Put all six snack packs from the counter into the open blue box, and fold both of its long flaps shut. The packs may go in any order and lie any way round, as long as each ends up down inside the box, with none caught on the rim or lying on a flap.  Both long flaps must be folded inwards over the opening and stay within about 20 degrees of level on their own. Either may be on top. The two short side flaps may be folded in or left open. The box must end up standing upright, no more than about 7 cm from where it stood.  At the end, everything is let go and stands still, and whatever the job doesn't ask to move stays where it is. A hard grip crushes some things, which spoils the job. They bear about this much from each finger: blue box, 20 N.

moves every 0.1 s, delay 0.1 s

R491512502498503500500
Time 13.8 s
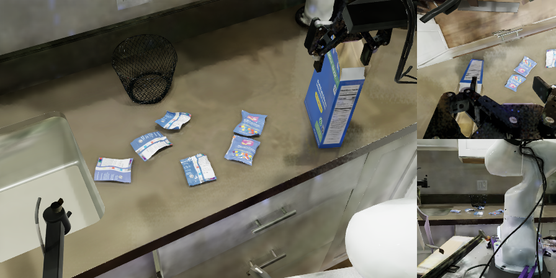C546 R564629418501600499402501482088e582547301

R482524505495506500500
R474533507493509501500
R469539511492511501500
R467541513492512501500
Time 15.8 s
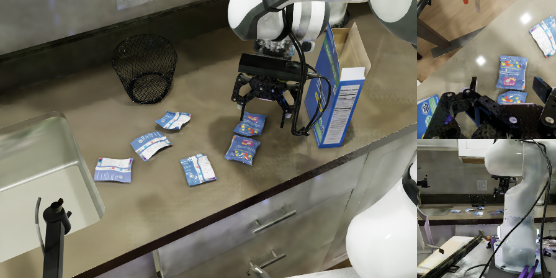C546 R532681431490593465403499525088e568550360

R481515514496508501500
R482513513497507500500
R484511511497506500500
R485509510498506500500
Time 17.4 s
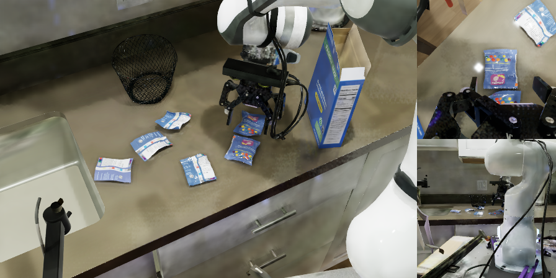C546 R525691436485591460406500535088e565557372

R498500501
hold
hold
hold
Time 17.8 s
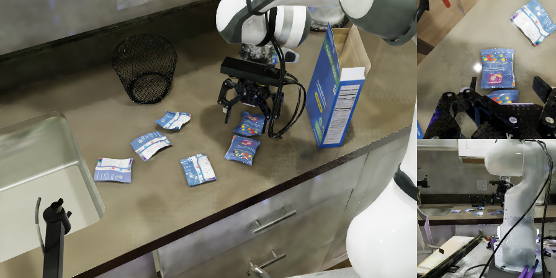C546 R524691436484590460407500536088e564557372

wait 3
R501502499
R500505498
R500506497
R500508496
R499510495500499500500
R500509495
R500510494
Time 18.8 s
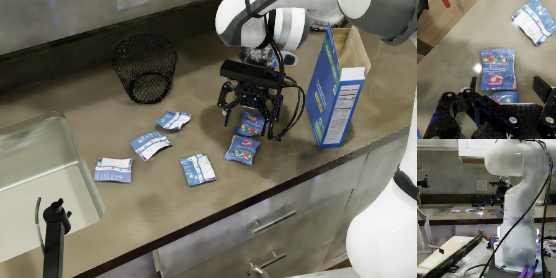C546 R524693436484590460407500536088e564558373

R500510494
R500509494
R500510493
R500510492501498500500
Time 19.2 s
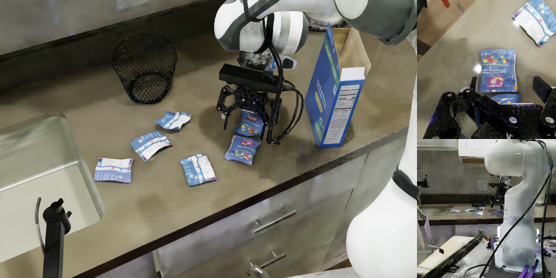C546 R523695435484590459407500536088e564559374

R501509492
R501509492
R501510492
R501509492
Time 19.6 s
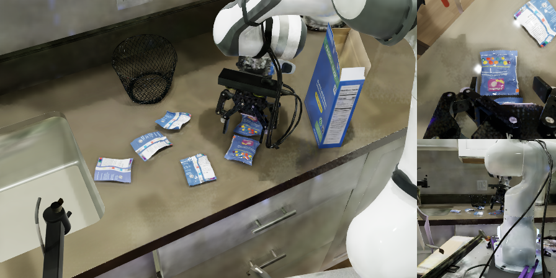C546 R523697434485590459407500536088e563559375

R501510492
R501510492
R500509492
R500509492
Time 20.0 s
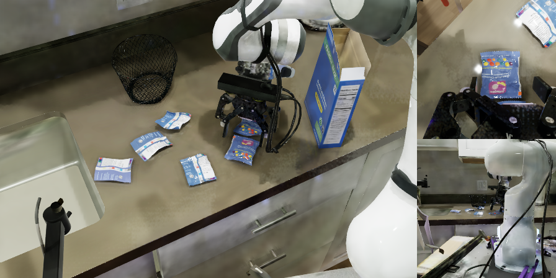C546 R523700433485590459407501536088e563560376

R500510493501497500500
R501510493501497500500
R501510494501497500500
R502510495
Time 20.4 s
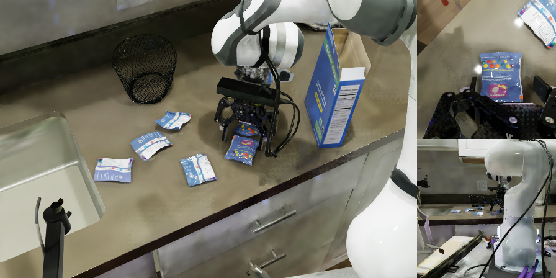C546 R522702432485590459407501536088e563561377

R503509496
R503509496
R503509496501497501500
R500500500500500500500
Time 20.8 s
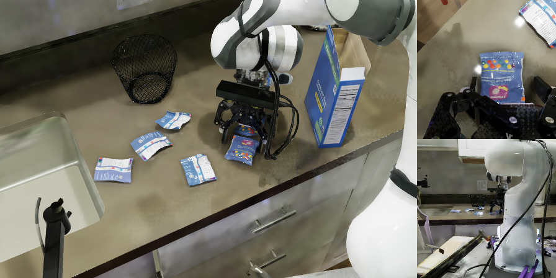C546 R522703432485590459407501536088e562561377

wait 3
R502498498501498500500
R504496496502497500500
R504496496502497500490
R504496496502497500490
R504496496501497500485
R506500494501497500494
R506500494501497500460
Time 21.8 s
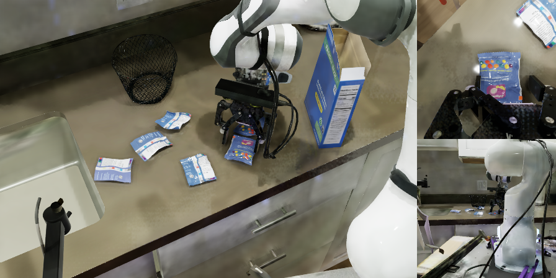C546 R521702433485590460406500535071e562561377

R506502494500498500460
R506502495500498499460
R505504495500498500460
R505504495500498500460
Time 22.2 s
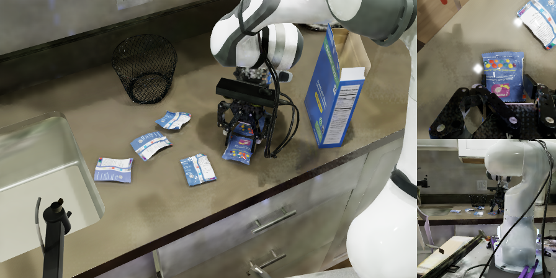C546 R522702432485590460406500535062e562560376

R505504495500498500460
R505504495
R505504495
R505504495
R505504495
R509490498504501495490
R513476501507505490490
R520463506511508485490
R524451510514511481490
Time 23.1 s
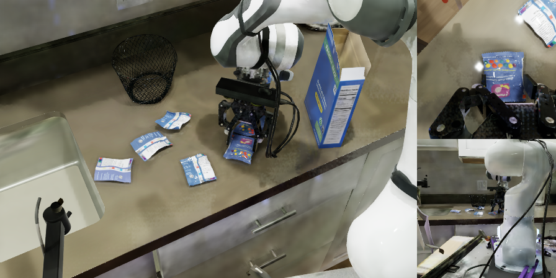C546 R524699434489592464408504538062e562558373

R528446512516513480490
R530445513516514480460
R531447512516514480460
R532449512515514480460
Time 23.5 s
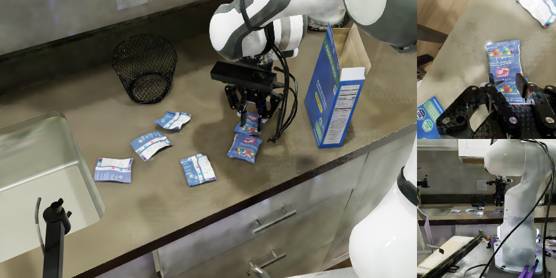C546 R529686439502597477414513548036e563552364

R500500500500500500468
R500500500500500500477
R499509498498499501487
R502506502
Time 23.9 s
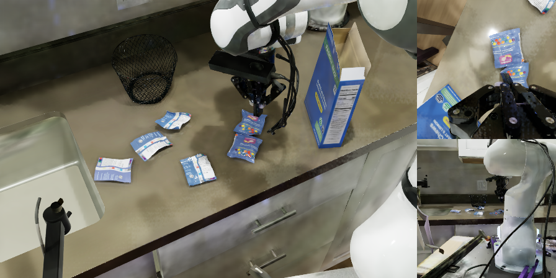C546 R532680440508598483417516554000e565550358

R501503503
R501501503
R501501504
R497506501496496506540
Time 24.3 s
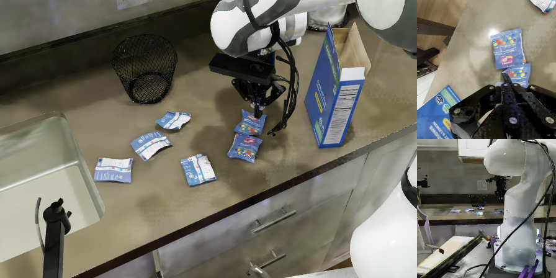C546 R532681440508598483417516554000e564550359

R493511499492493511540
R490515497488491515540
R491516499488491515540
R492513500488492514540
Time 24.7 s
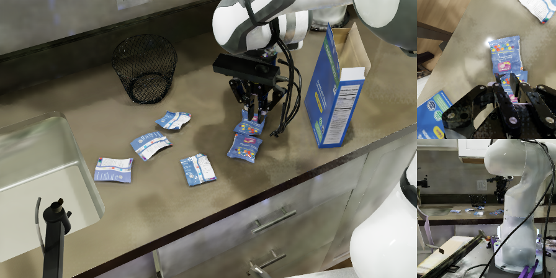C546 R530683439500597477413511548027e564551361

R494508501491494510540
R492505500491495509540
R491503498491495509537
R489503497490494510528
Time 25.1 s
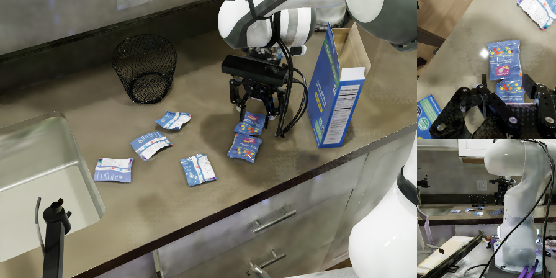C546 R530687439492595470410506543065e564553366

R490504497490494510518
R491503499492495509509
R493501500494497506500
R494499500495498505500
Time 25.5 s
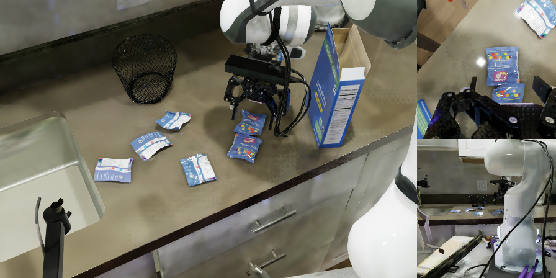C546 R528689438487592464408501538088e564555369

R494497500496498503500
R494496499496499503500
R495496499497499503500
R497497500497499502500
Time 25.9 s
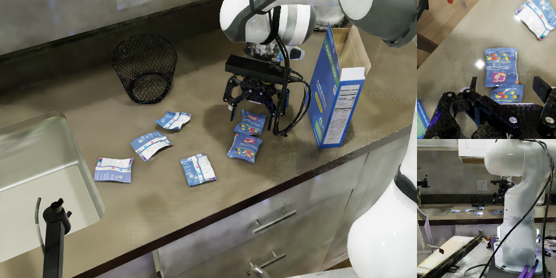C546 R527689438485591462407501537088e564556371

R499498501
hold
hold
hold
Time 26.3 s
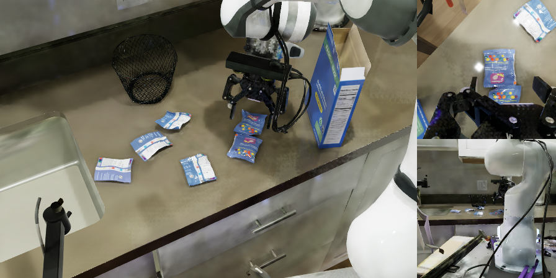C546 R527689438485590460407500537088e565557372

hold
hold
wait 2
R500503498507500498500
R499507496513499496500
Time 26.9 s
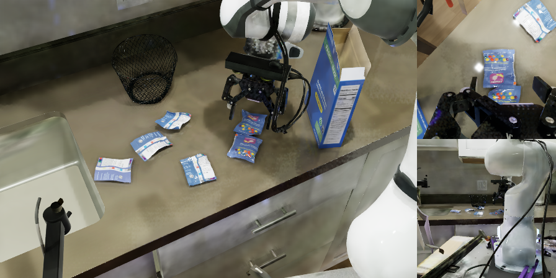C546 R527689438485590460407500536088e564557372

R499513493518499494500
R500516487521498491500
R501517483517499492500
R502516481512500494500
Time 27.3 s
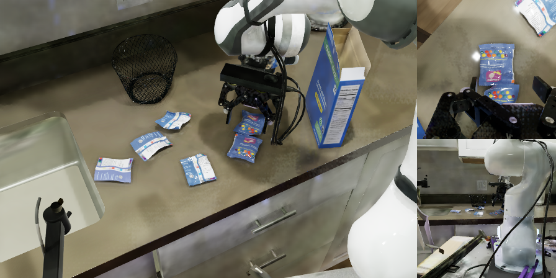C546 R524695438489596474406499534088e563556369

R503514484508501496500
R505512489506501497500
R506507493505501497500
R505506496505501497500
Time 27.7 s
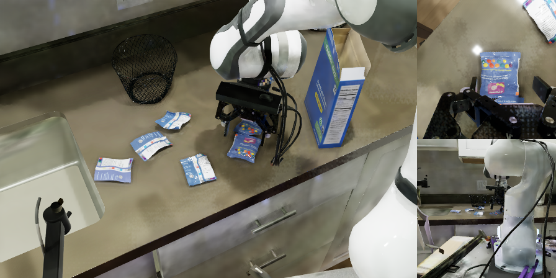C546 R524699434490597477406499534088e562555368

R504507498504501497500
R503508498504501497500
R502510499504501497500
R502511499504501497500
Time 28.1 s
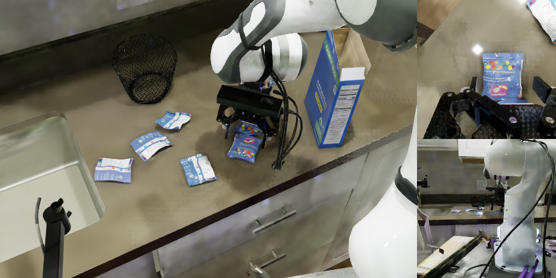C546 R525700434490597477406499534088e562555368

R502511499504501498489
R502510499504501498489
R502508500503501498483
R502505500503501498493
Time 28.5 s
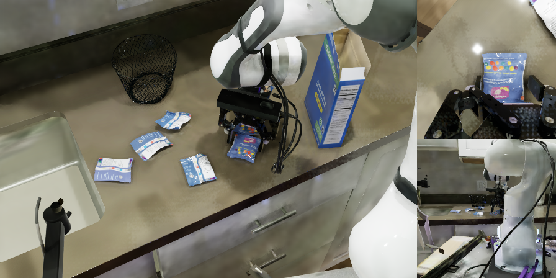C546 R525703433491597478406499534076e561556369

R501504500503501498460
R501505499503501498460
R501505499503501498460
R502506498502501498460
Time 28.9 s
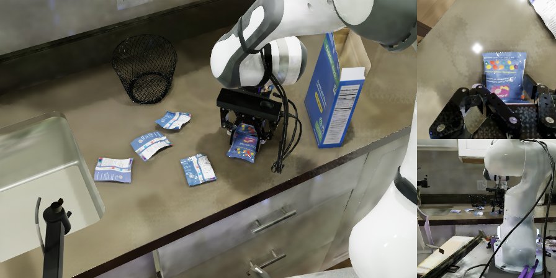C546 R525702434491597479406499534062e561555369

R502506498502501498460
R502506498502501498460
R502506498
R502506498
R502506498
R502506498
R502506498
R502506498
R502506498
R502506498
R502506498
R502506498
R502506498
R502506498
R506493501506504494490
R510479504509507489490
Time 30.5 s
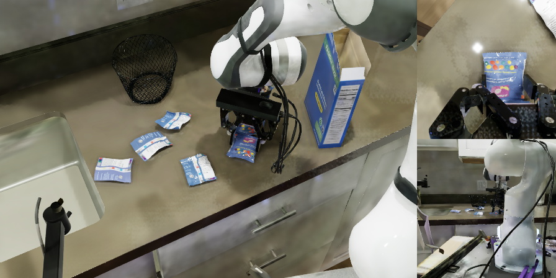C546 R525702434491597479406499535062e561555368

R517466510513510484490
R522454513515512482490
R526446515516513482490
R529443514516514482490
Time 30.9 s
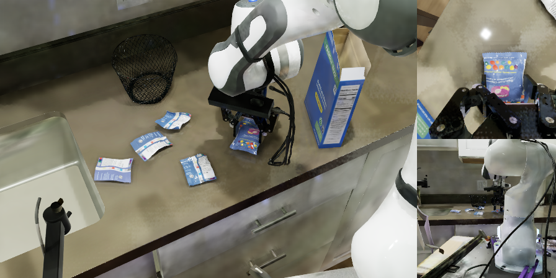C546 R528694439507599492411510544062e561552363

R532443512514515482490
R534444511514515481490
R533444511514515481490
R532444513515514481490
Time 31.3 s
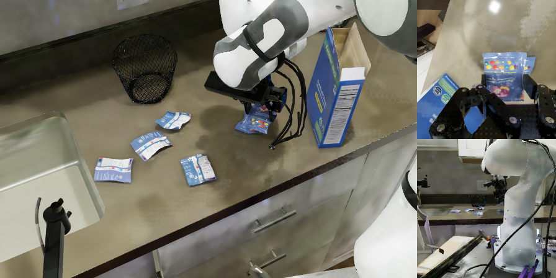C546 R537681444525597504420518558062e564548355

R530442515515514481490
R529442515515514481490
R529441515515514481490
R528440515516514481490
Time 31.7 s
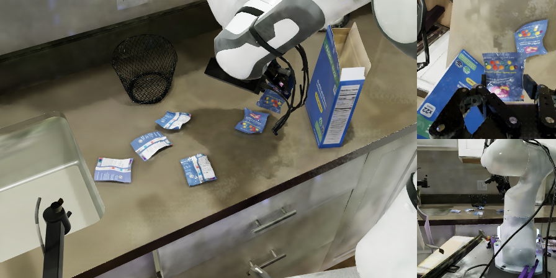C546 R543668448541590513431522569062e565547350

R528440514516514481490
R527439513516514481490
R527439511516514482490
R526439510516513482490
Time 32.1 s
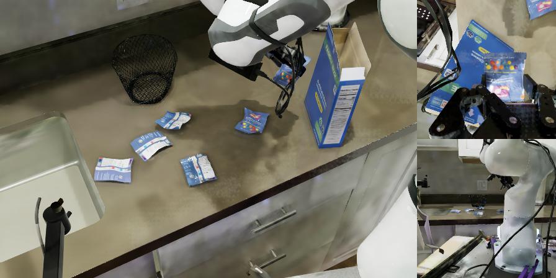C546 R552651453561576519447522582062e565546348

R527440509517513481490
R527441508517513481490
R529443506517513481490
R530445506516513482490
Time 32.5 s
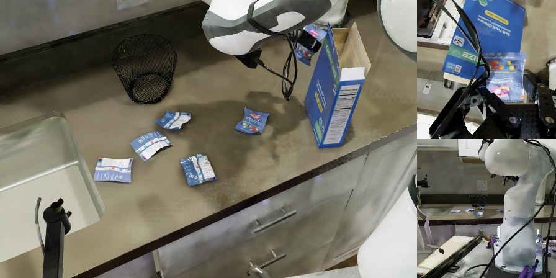C546 R560636455577560522461516591062e565546348

R534450506516513482490
R536455506516513481490
R533467506513511484490
R527478505510509488490
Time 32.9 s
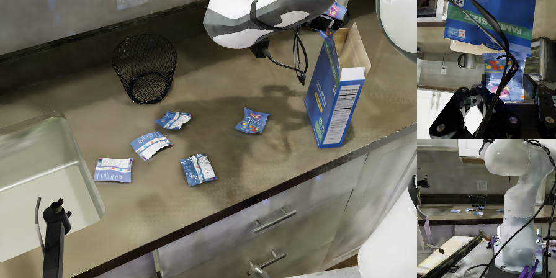C546 R568624456587545521472508596062e564546348

R523485505507507491490
R519487504505506493490
R517487504504505494490
R515488503504505495490
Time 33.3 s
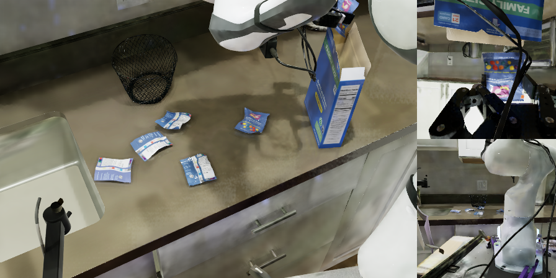C546 R574622457591536519478503598062e564547350

R514488503504505495490
R514488503503504495490
R513489503503504495490
R510490502502503496490
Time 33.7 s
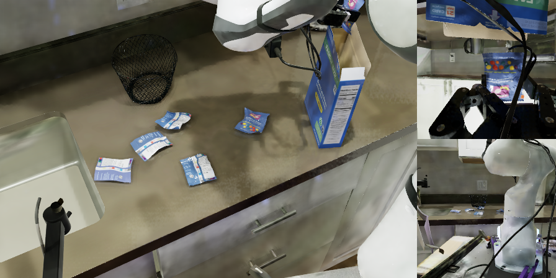C546 R577620458593531518481501598062e563547351

R508491502501503497490
R506492501501503498490
R505492501501502498490
R505492501
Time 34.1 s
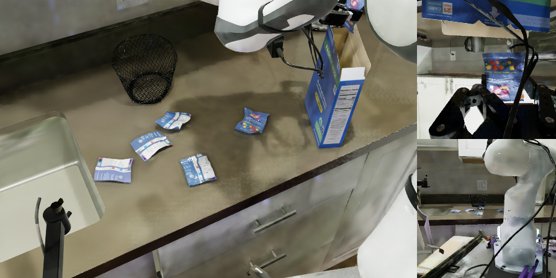C546 R578620458594530518482500598062e563547351

R505492501
R504493501
R503495501
R501498501
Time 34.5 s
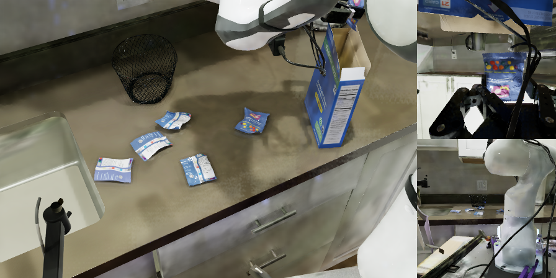C546 R579619458594529517483499599062e563547351

hold
hold
hold
hold
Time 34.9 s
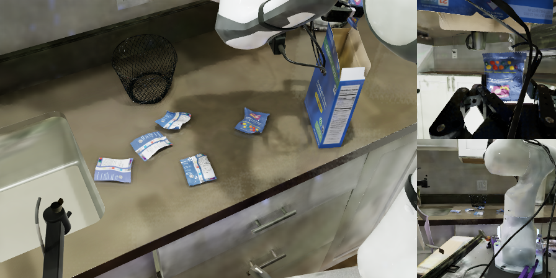C546 R579618458594529516483499599062e563548352

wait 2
R501510502499502500490
R504521504499505500490
R504529504499505501490
R503533503499504501490
R501533501500504502490
R499525500501503503490
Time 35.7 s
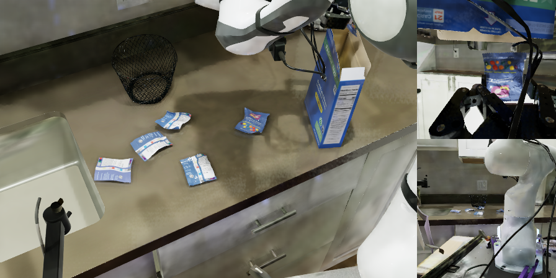C546 R581624460595527514485502599062e561549356

R498521500501502504490
R498518499501502504490
R498518499501502505490
R499519499501501505490
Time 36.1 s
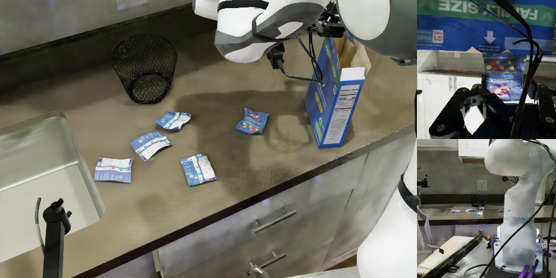C546 R581629460596525513487502599062e559551359

R499519499501501505490
R499520499501501505490
R499520499501501505490
R499517499501501505490
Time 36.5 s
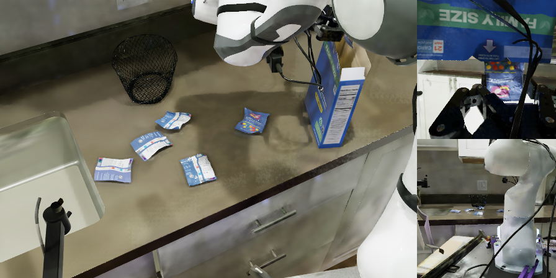C546 R580631460596525512487502599062e558552360

R500514498501501505490
R500512498501501505490
R500511498502501505490
R500510498502501505490
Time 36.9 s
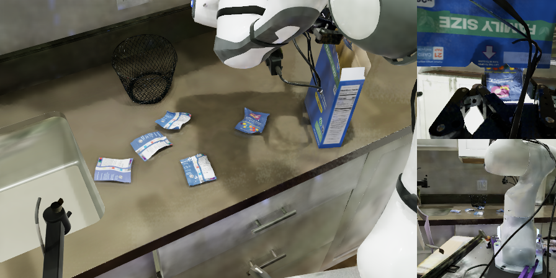C546 R580633460596525512487502599062e558552361

R500510498501501505490
R500508498501501504490
R500506498500501503490
R500503498
